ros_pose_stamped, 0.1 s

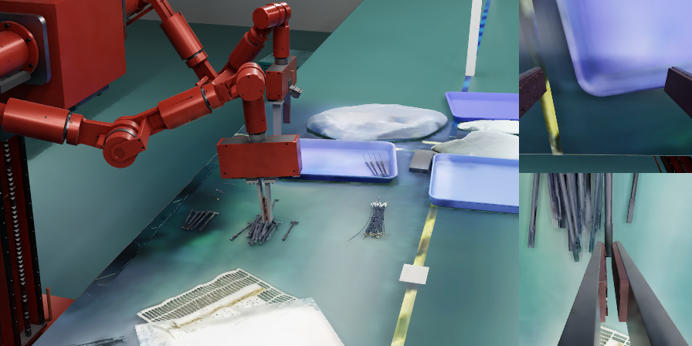R 521 -128 65, 11 1 -99, 99 10 11, 4. L 405 409 72, 2 0 -100, 2 -100 0, 94. Camera 970 -1670 831, -27 88 -39, 96 29 0
right_pose: {position: {x: 0.5209, y: -0.1278, z: 0.0650}, orientation: {x: 0.670, y: 0.740, z: 0.043, w: 0.039}}
right_gripper: {position: 0.0042}
left_pose: {position: {x: 0.4053, y: 0.4092, z: 0.0723}, orientation: {x: 1.000, y: 0.011, z: 0.010, w: 0.001}}
left_gripper: {position: 0.0940}

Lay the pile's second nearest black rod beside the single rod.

right_pose: {position: {x: 0.5641, y: -0.1205, z: 0.0622}, orientation: {x: 0.681, y: 0.723, z: 0.086, w: 0.081}}
right_gripper: {position: 0.0000}
left_pose: {position: {x: 0.4051, y: 0.4094, z: 0.0723}, orientation: {x: 1.000, y: 0.011, z: 0.010, w: 0.001}}
